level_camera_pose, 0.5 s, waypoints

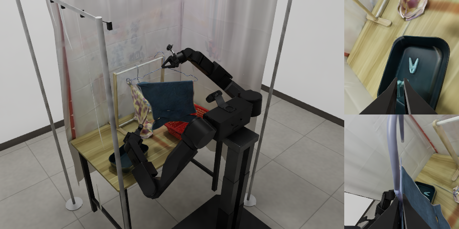R -52 793 1677, -88 32 -35, -4 68 73, 4. L -244 1180 1424, -20 71 67, 87 45 -21, 10. Base. Camera 1343, 0 56 83, 100 0 0
R487698669412532465496568573004 L439795606480571567587545479010 B500500500

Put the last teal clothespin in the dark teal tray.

R489699673412531465496570571000 L434808604477576561590540483000
